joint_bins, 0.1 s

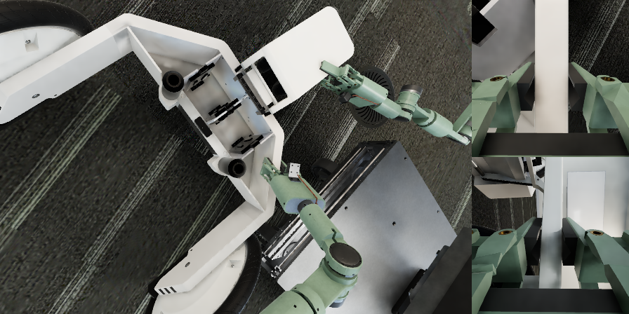R joints 91 -75 -102 -100 17 0 -82, 502 -197 335, 87 49 4, -2 -4 100, 17. L joints 6 73 13 -119 -45 63 -81, 377 48 258, 27 -34 -90, -75 -66 2, 27. Camera 624 264 873, -24 -22 -94, -62 -71 33

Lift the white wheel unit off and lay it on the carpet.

128 128 128 128 128 128 128 0 127 128 128 129 126 127 129 0
